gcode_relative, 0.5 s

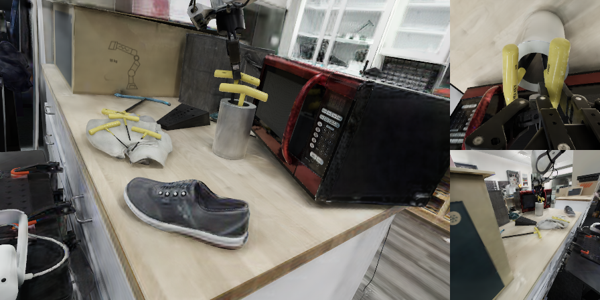R 638 -73 224, 14 -33 -93, 64 75 -17, 19. Camera 144 -657 307, 61 70 -38, 79 -59 18

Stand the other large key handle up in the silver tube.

G91 G1 X-1.3 Y-1.4 Z-20.1 A0.0 B-0.3 C0.0 S0.0
